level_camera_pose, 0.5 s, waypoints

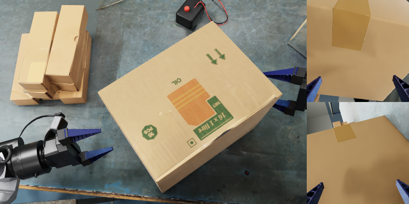R 249 732 329, -88 26 40, 16 95 -26, 103. L -180 725 187, 96 -3 29, -10 -97 20, 103. Camera 880, -7 93 37, 100 7 0
R562683332412526540516595474103 L455681297596497529490403520103

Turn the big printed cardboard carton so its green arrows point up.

R561683333412526539517595474103 L456682296596497529490403520103
